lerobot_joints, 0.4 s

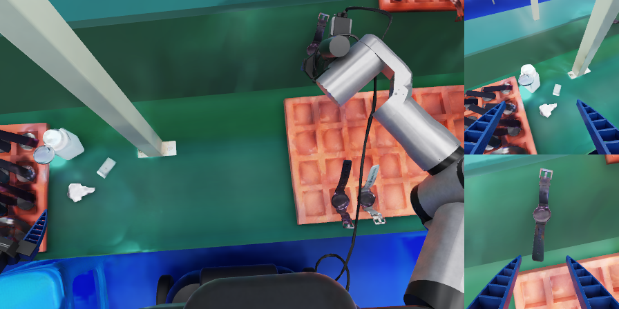R joints -58 -48 46 -77 -49 71 -41, 546 -254 124, 42 -7 -90, -19 -98 -1, 63. L joints 31 24 57 -124 -87 -76 -36, 251 418 240, 77 -30 -56, -37 -93 -2, 102. Camera 182 -4 1040, 18 -1 -98, -8 -100 0
{"right_j1.pos": -57.6, "right_j2.pos": -47.6, "right_j3.pos": 46.4, "right_j4.pos": -76.7, "right_j5.pos": -48.8, "right_j6.pos": 70.7, "right_j7.pos": -41.4, "right_grip.pos": 62, "left_j1.pos": 30.9, "left_j2.pos": 24.4, "left_j3.pos": 56.6, "left_j4.pos": -124.0, "left_j5.pos": -86.7, "left_j6.pos": -76.4, "left_j7.pos": -36.4, "left_grip.pos": 100}

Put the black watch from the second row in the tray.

{"right_j1.pos": -60.9, "right_j2.pos": -43.9, "right_j3.pos": 46.6, "right_j4.pos": -68.7, "right_j5.pos": -50.3, "right_j6.pos": 71.7, "right_j7.pos": -43.6, "right_grip.pos": 63, "left_j1.pos": 30.9, "left_j2.pos": 24.4, "left_j3.pos": 56.6, "left_j4.pos": -124.0, "left_j5.pos": -86.7, "left_j6.pos": -76.4, "left_j7.pos": -36.4, "left_grip.pos": 100}
